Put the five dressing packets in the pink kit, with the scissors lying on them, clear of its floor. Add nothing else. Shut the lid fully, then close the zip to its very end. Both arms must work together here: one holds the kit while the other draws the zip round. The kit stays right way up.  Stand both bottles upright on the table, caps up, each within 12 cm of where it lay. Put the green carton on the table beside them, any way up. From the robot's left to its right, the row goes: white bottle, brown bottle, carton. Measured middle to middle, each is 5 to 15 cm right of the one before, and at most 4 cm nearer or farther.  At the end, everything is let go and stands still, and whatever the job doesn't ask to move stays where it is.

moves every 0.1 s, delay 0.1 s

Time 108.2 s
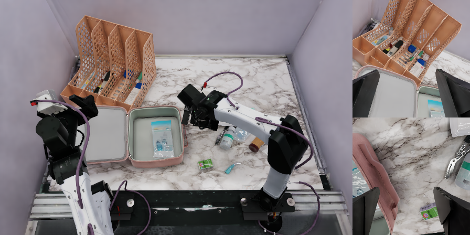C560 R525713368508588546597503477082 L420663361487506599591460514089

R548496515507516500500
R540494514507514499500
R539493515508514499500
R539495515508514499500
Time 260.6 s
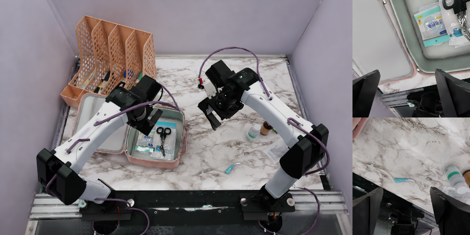C560 R538694357487598518580499561070 L459692356493592540586525456088

R467521489503532497484 L476498499487495489500
R467521488504532497490 L477500499487494489500
R467520488506531498485 L478502499487494488500
R468520489507531499491 L479502498487494487500
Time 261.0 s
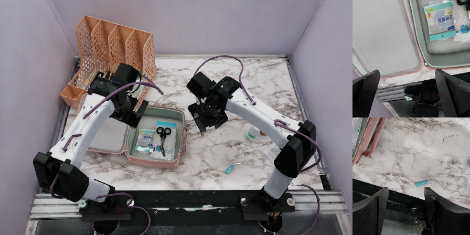C560 R528699353494598521591496542053 L450691357497595532592515464088

R468520489509531500491 L479501497488494486500
R468520490510531501500 L480500497488494485500
R468520490511531502500 L480500497489494483500
R468520491512530503500 L481501496489493482500
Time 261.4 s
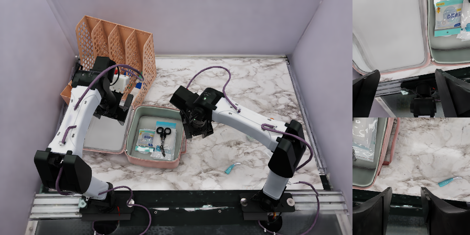C560 R516704347500596529599495516044 L439691359504597522597501476088

R469520491512530504500 L482502495490493481500
R469519492513529504500 L483501495491492480500
R480514497511523503500 L484500496492492479500
R490509502508516501500 L483499496493491478500
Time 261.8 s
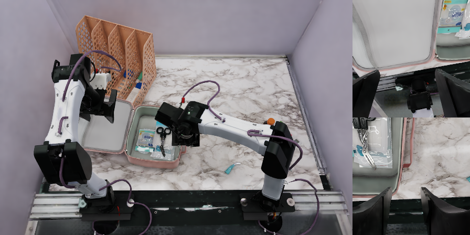C560 R506709341505593535600498493044 L430691358515598516599486491088

R497502507507510501500 L485500496494492478500
R501499509506507500500 L489500495495493479500
R501500508505505500500 L493499496496494481500
R501500507504503499500 L502497497498498485500
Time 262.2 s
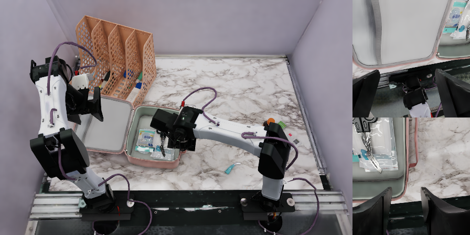C560 R505710342506592538599499486044 L421692358527595514596472505088

R501500505504502499500 L503497498499498486500
R501500503 L504497498500499487500
R500501502 L501498499499497487500
L499499499499497487500
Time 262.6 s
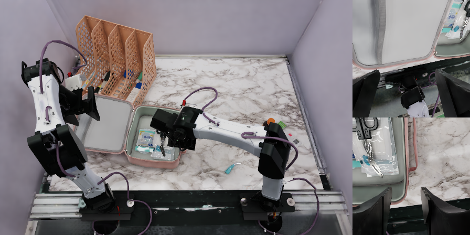C560 R506709343507591541599499484044 L419692358532593514594466509088

L500499500499497487500
L501498499499497487500
L502497499500498488500
L505496500500499490500
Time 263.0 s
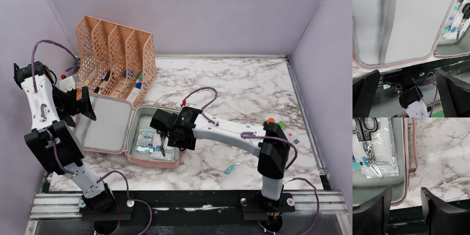C560 R506710344508591541599499484044 L416693358537592515591461514088

L508496500500500491500
L509496500501501492500
L509496500501501492500
L509497500501501493500
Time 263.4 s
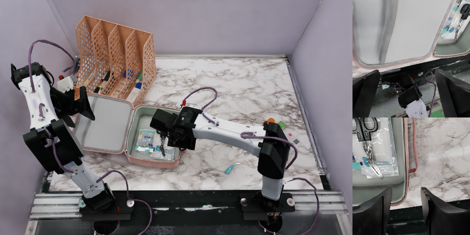C560 R506710344508591541599499484044 L416693358538591515590460514088

L509497500500501493500
L507497500500501494500
L505498500500501495500
L503499500
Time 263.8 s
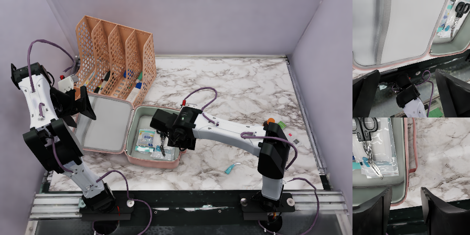C560 R506710344508591541599499484044 L417693358542589514589456514088

hold
hold
hold
hold
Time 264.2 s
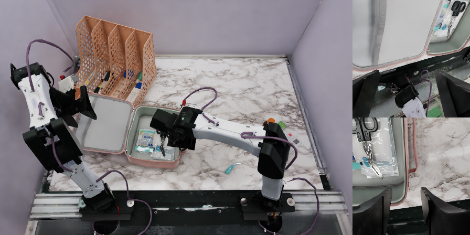C560 R506710344508591541599499484044 L418692358545588515588454513088

hold
R500514500
R500527500
R500537500
R500539500
R497532502
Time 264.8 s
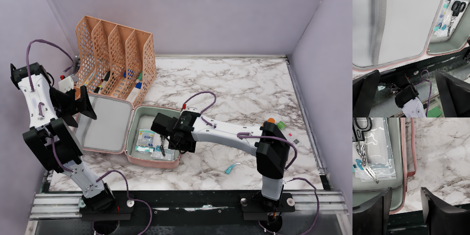C560 R507718343509591540599497484044 L418692358545588515588454513088

R496527502
R496517502501499502491
R498510501500499502491
R499505500500499501482
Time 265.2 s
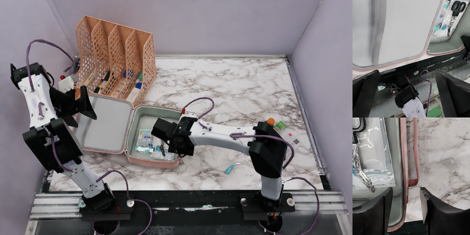C560 R505724344507591541599499484035 L418692358545588515588454513088

R501504500500499500482
R502503499499500499482
R503504498499500499485
R504503498499500499488
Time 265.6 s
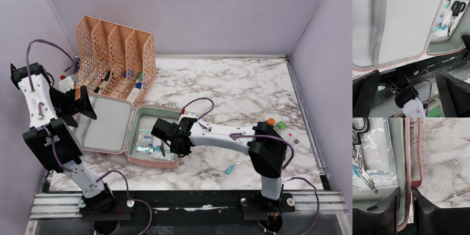C560 R505724344506591542599501484012 L418692358545588515588454513088

R504503498499500499491
R504503498499500498493
R504503498499500498495
R504503498499500499495
R505501498499499499494
R507499497499498500494
R511498496500497500494
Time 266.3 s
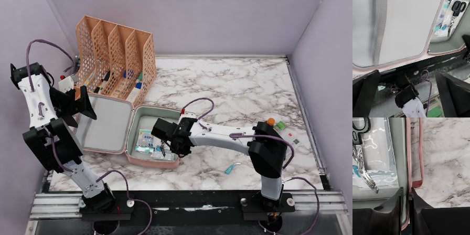C560 R505724344506591542599501484008 L418692358545588515588454513088

R514497495500496500494
R517497495499495500494
R519497495499495499494
R520497495499495499494
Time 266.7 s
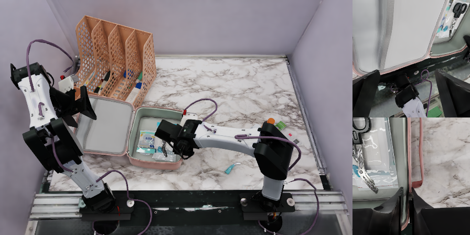C560 R508724343503590543599502489008 L418692358544588514588454513088

R520497496499496500494
R521497497499496500494
R521498498499496500494
R515497499
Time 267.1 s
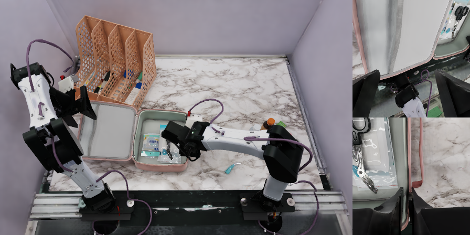C560 R514724341502590543600500494008 L418692358544588514588454513088

R513498500
R512499501498499501494
R513499501498499501494
R512499501
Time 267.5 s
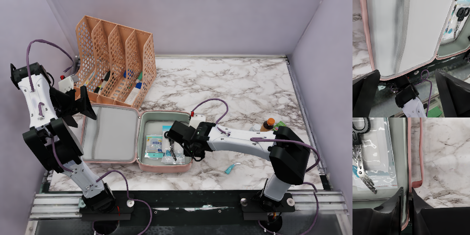C560 R517724341501590543600501497007 L418692358544588514588454513088

R511500501
R511501500498500500494
R511501500
R512502499
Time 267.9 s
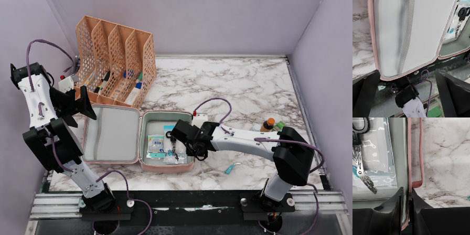C560 R518724342500590543600501498007 L418692358544588514588454513088

R512503499498501498494
R510502499498502498494
R510502499498502498494
R510502499498502498494
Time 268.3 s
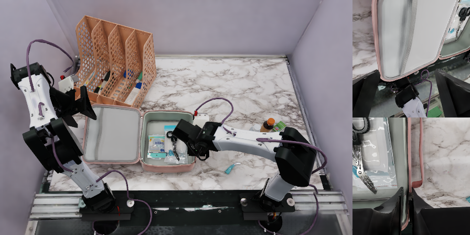C560 R519724342499590543600501498007 L418692357544588514588454513088

R510502499498502498494
R509502499498502498494
R509502499498502498494
R509502499498502498494
R509502499498502498494
R509502499498502498494 L496507493500502502500
R509502499498502498494 L493514485499505504500
R509502499498502498494 L492526484499505501500
R509502499498502498494 L491533488499505498500
R509502499498502498494 L491536495501504495500
R509502499498502498494 L493537500502503494500
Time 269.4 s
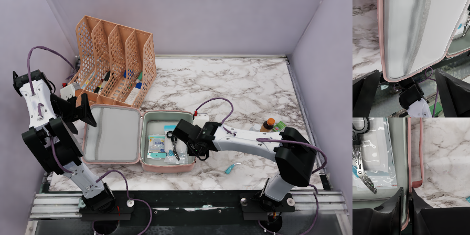C560 R519724342499590543600501498007 L416699353545589510588454513088

R509502499498502498494 L497539503503503492500
R509502499498502498494 L500540504503503490500
R510502499498502498494 L508530506504503488500
R509502499498502498494 L514520507505502486500
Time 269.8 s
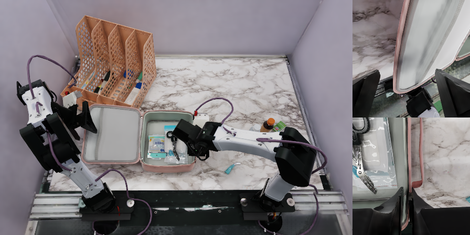C560 R519724342499590543600501498007 L415710352550586508586450511088

R509502499498502498494 L518512507505501484500
R509502499498502498494 L521509505504501483500
R509502499498502498494 L523507504505501482500
R509502499498502498494 L524504504505501483500
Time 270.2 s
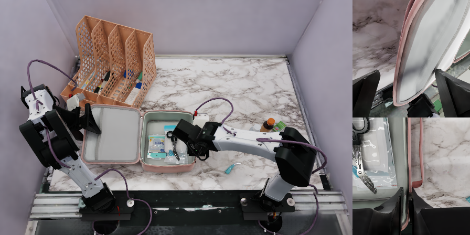C560 R519724342499590543600501498007 L419715353560579510579439509088

R509502499498502498494 L521492504507500490500
R509502499498502498494 L516480505508499498500
R509502499498502498494 L514469505508497505492
R509502499498502498494 L515458504509495510492
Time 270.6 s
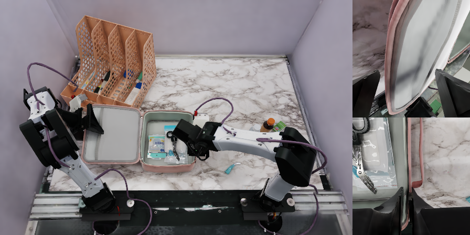C560 R519724342499590543600501498007 L422712354562577514577436506086

R510502499498502498494 L518454503507494513484
R509502498498502498494 L519454502504493514489
R509502499498502498494 L522456503501492515485
R509502498498502498494 L524456504500490516492
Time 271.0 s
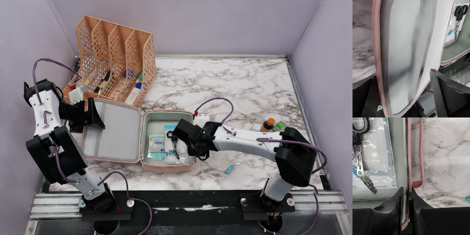C560 R519724342500590543600501498007 L427699355549584524586449503069

R509502498498502498494 L524460503500489516490
R508502498498502498494 L523463503499488515495
R508502498498502498494 L519468502500487514493
R509502498498502498494 L515471503501487513500
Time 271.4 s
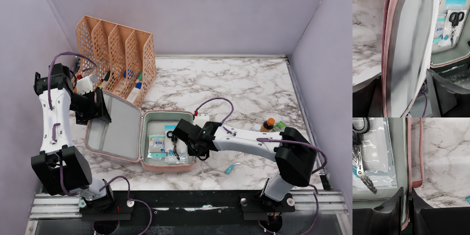C560 R519724342500590543600501498007 L436688356534590527593463507059

R509502498498502498494 L506477503501487511495
R508502498498502498494 L498480504501487508500
R508502498498502498494 L494486503501489505500
R509502498498502498494 L494491502501492503500
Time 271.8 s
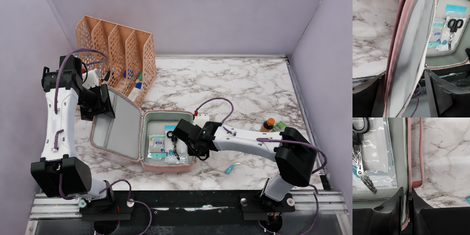C560 R519724342500590543600501498007 L438683357524592530594471515055

R509502498498502498494 L496494502501496502500
R508502498498502498494 L498494502502497502500
R509502498498502498494 L498494502502498502500
R509502498498502498494 L499494502
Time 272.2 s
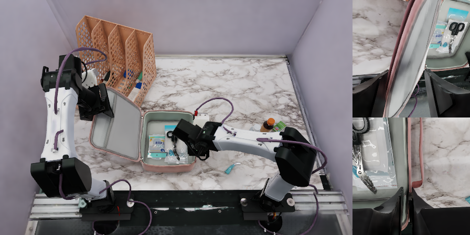C560 R519724342500590543600501498007 L438683357522593530594472518055

R508502498498502498494 L498494502
R508502498498502498494 L499495502
R509502498498502498494 L500497501
R508502498498501498494
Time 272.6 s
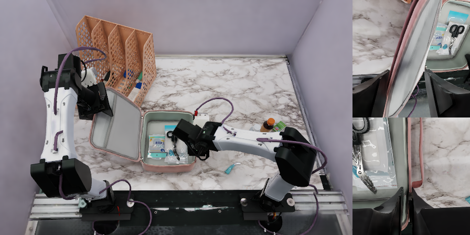C560 R519724342500590543600501498007 L437682357520593531594473519055

R509502498498502498494
R509502498498502498494
R509502498498502498494
R506501498498501498533 L510495500501503501500
R502500497498501498533 L520491500503506502500
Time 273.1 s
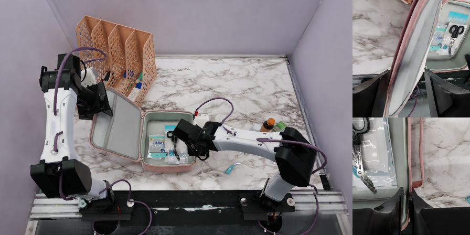C560 R519724342500590543600501498010 L437682357520593532594473519055

R503494498498502499532 L528486499505507504495
R501487501499502500505 L531484498505506505495
R502472506500503502500 L526485499505503505500
R503458511501503503500 L521488501504501505500
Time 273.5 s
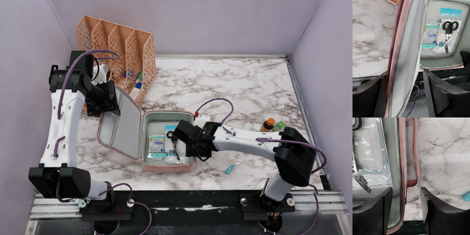C560 R522725341503591541600497498042 L448676357520591536597476508051

R502451513502504505500 L514493501503499505500
R512451518502501504505 L512495502502498505500
R522455519501497503505 L513495502503498505500
R527460521500495502500 L513494502503499505500
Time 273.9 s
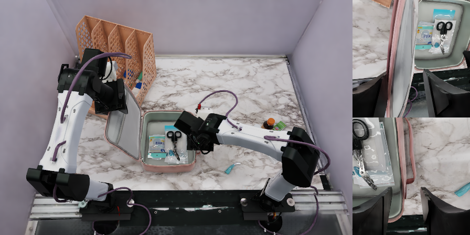C560 R524715346503591542600499496046 L453674357517591539598480505051

R530464523499490501507 L514496503503499505500
R529467523498486501506 L515496504504499505500
R525471520498485501505 L513498504503499505500
R526472520498482501506 L515500506503499505500
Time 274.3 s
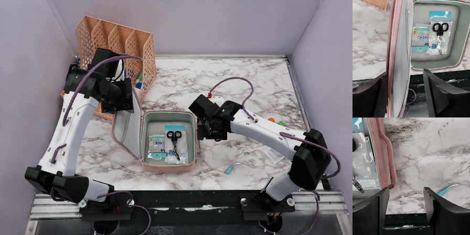C560 R536710353503592539600496501053 L459672356515590542599483502051

R527472521498479501506 L517501508504499506500
R521473518499481502505 L515503508503498505500
R523472520499479502507 L518506511503498506500
R523472520498476502506 L521507513503497507500
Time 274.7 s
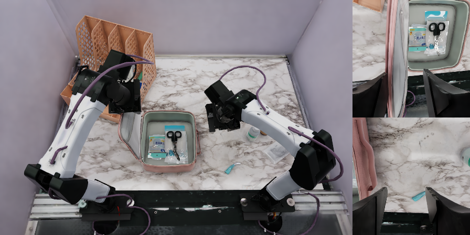C560 R545707359500594534599494516060 L464671355512589544599487500051

R516474516499480503500 L517506514503497506500
R519477518499479502506 L521508514504497507505
R520482517497477501506 L521510515504496508505
R526484522495474501509 L528512516506496510508
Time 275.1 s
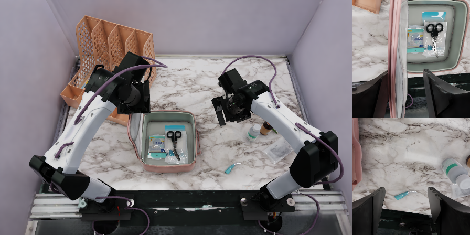C560 R553702364494595531594495533069 L470672356507589545600493500054

R531485527495473501505 L534515516506497511505
R530487526495471502507 L535520517507496513510
R527489523495468503500 L535521518508495513507
R525490521495468503507 L535525519509495514509
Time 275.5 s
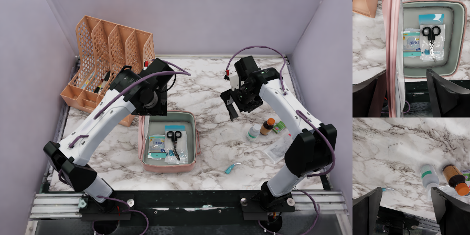C560 R563701372491597524587496549076 L481676357500588547600502497063

R524490521495469503505 L534527519510494514505
R515490514497475504500 L523521517509494511500
R514489513498476504500 L520522517510494512505
R514487512498475505500 L518523517511495514500
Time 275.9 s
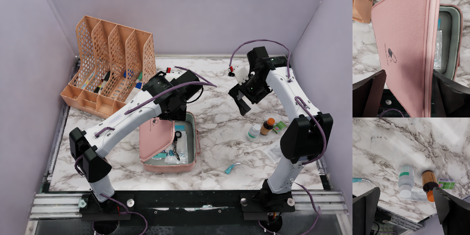C560 R573701379486598515571499570082 L493684358489585551599514498070

R512477516501473504507 L520527517511496517506
R510471516504472504507 L521532515511497519500
R503475507503478504506 L518533514511498520505
R498481500502485505500 L513531513511499520500
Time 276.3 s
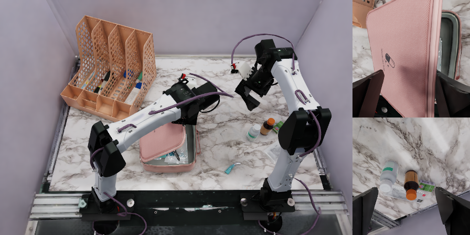C560 R578696386483597514553497585088 L500693360477579556596528500076

R496489496500492505500 L509529513511499520505
R496493496499496504500 L507529513511500521500
R496493498500498504500 L504527512511500521506
R495493499500499504500 L501526511511501521505
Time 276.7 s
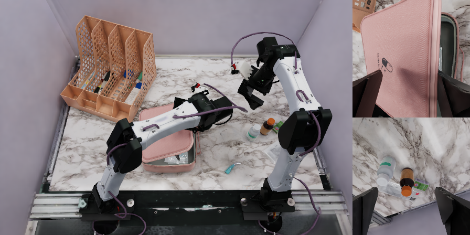C560 R578695384481598512547499588088 L505703362466571562591542501082

R496493501501500504500 L498521510511501519500
R497494501501500503500 L496516510511501517500
R498497501 L494512510510501515500
L493510509508501514500
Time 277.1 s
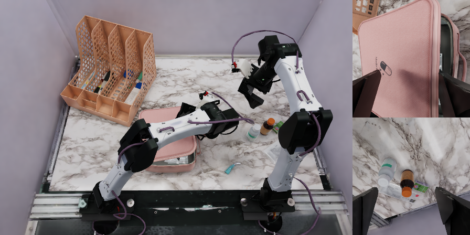C560 R577693385478597512547499589088 L507709363460563566586552502085

L498508509506501511500
L503508509503501509500
L509505509502501507500
L511504507500502507500
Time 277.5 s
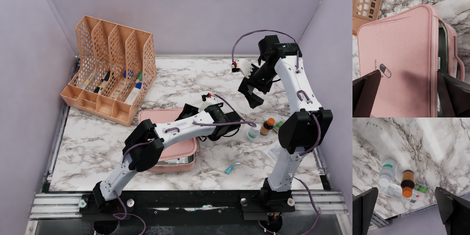C560 R577693385478597512546500589088 L510711365459561568585553503085

L510501505499502506500
L509499503498502506500
L504492501498503505500
L500487499498504505500
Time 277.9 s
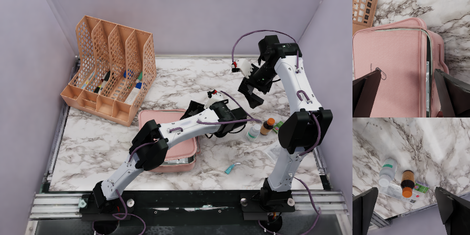C560 R577693385478597512546500589088 L516708368462561569587550504085

L496487497498504505500
L496488497498504505500
L495486498499504505500
L494485498499504505500
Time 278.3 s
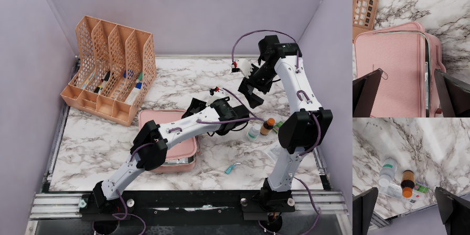C560 R577693385478597512546500589088 L517705368463562570587550502085

L494484498499504505500
L494483498499504504500
L494482498500504503500
L493482498500503503500
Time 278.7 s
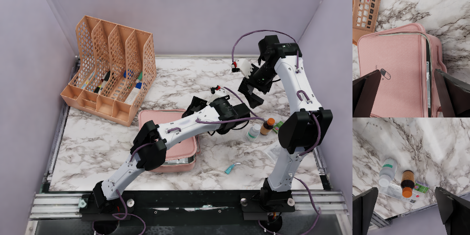C560 R577693385478597512546500589088 L517704368464562570586550500085

L493482498500503503500
L493484498500503503500
L493487498500502503500
L493489498500502504500
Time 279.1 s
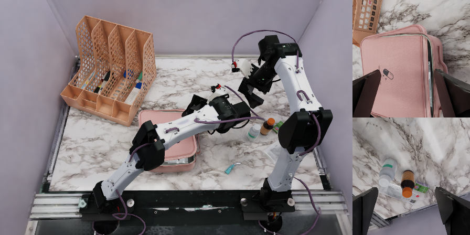C560 R577693385478597512546500589088 L517701368465562571586550499085

L494491498500502504500
L494491498500502503500
L494492498500502503500
L495492498500501503500
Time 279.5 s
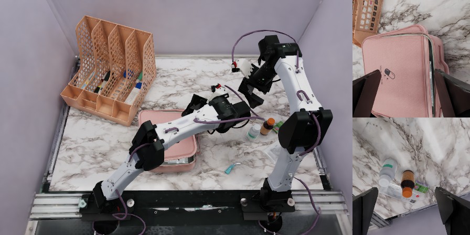C560 R577693385478597512546500589088 L516701368465562571586551498085

L495494498
L496498499
hold
hold
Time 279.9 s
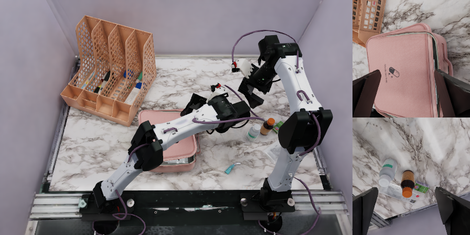C560 R577693385478597512546500589088 L515699367464562570585552497085

hold
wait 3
L488493500498498496484
L475485498494496491484
L468481496492495489488
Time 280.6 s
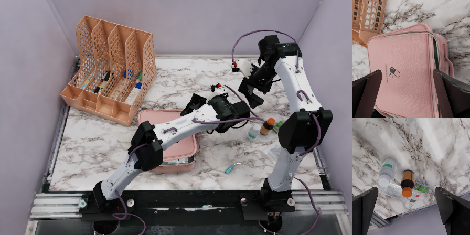C560 R577693385478597512547499589088 L513698366464562570585553497070

L463490497487494487483
L462507498483493487483
L474522496483495492488
L477529495481496491481
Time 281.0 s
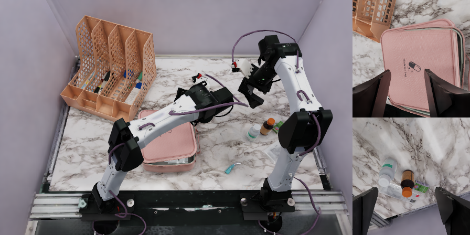C560 R577693385478597512547499589088 L498691366465571561590544500053

L478529494480497489482
L482524494483499490487
R488496492504497503500 L480517496485498487480
R476492484508494505500 L481515497486498486481
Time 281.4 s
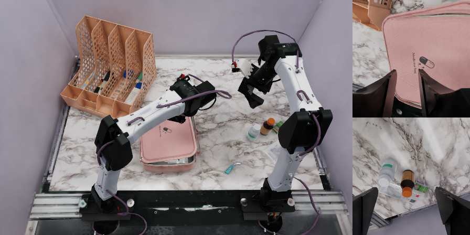C560 R577693385478597512547500589088 L489695366466580550592539499031

R469490477510493507500 L481518495485499486486
R460491477512491509500 L477519496485499485491
R456495482512491511500 L477519496486500484491
R458504486509492511500 L479519496487501484494
